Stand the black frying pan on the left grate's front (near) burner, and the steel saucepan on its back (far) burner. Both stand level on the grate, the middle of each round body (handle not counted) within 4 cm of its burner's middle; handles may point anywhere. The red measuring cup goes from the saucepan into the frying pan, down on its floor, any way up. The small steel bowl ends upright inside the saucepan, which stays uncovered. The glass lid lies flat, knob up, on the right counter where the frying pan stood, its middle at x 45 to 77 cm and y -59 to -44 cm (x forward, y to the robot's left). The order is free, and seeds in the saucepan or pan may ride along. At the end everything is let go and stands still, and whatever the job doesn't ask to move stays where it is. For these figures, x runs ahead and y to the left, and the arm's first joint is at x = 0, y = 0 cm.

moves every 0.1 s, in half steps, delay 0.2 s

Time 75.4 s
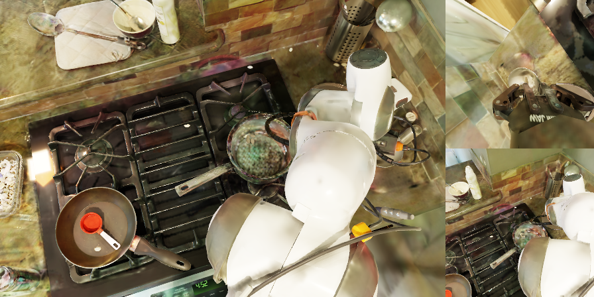C568 R601734345535593487411537528033e524621262

R480540521504460502500
R487544516504470502500
R497550509504482502500
R506556506506490501500
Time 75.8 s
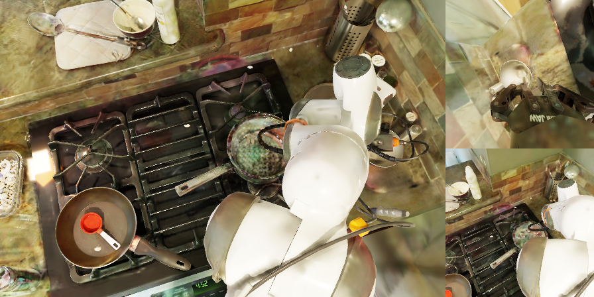C568 R599738348536593493408537512034e524622264

R512558504506494501500
R517558501507496503500
R513542501507498503500
R508524502507498503500
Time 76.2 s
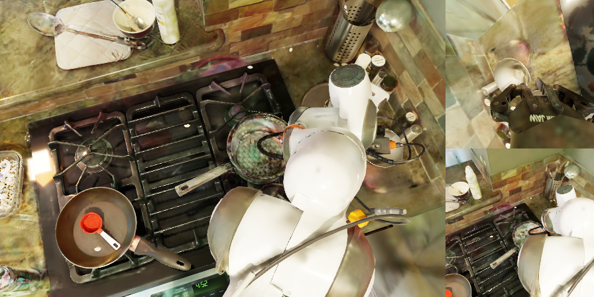C568 R600746349536593494407537509034e525624266

R503508505506498501466
R500500507506498501466
R498500508506498501470
R498500508506498501480
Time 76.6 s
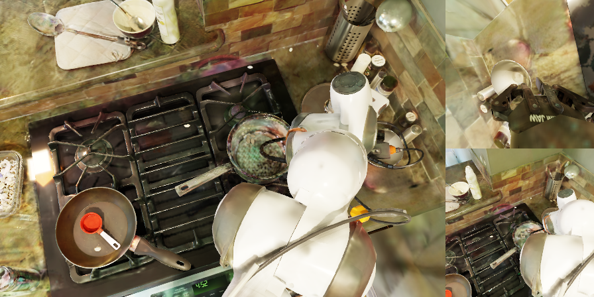C568 R601749348536593494407537509020e526626267

R499500506504498502490
R494506502
R494506499
R493506497
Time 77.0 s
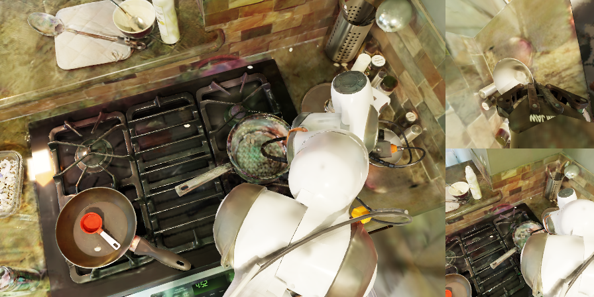C568 R602748349537593496407537509003e526626267

R493506497
R493506497
R493506497
R493506497
R491488497
R491470497
R480440499
R472412497
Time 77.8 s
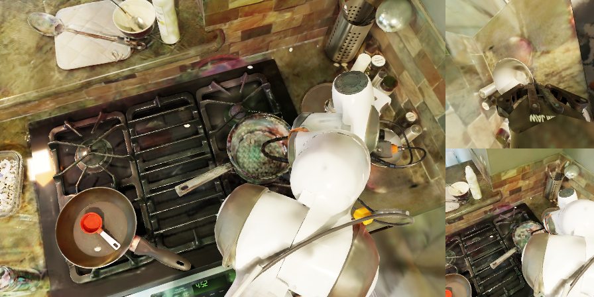C568 R602748350536593496407536508003e526625266

R466396492
R461392488
R467420483
R473450482
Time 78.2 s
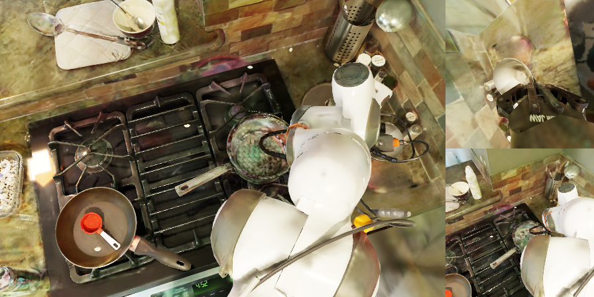C568 R599736352536593498407536508003e525622263

R481476479
R485490481
R488490482
R488488486
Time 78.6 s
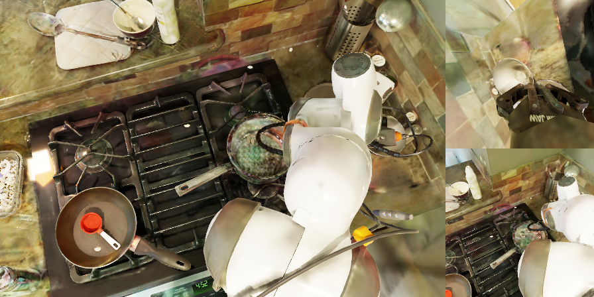C568 R598733351536593498407536508003e523619260

R489486488
R492486491
R496490493
R499496496
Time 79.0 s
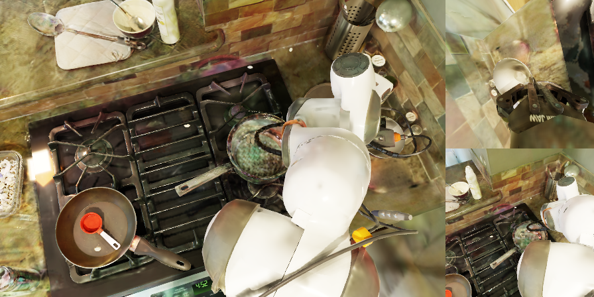C568 R596732350536593496407536508003e523619259

hold
R500504500
R501504502
R501504504
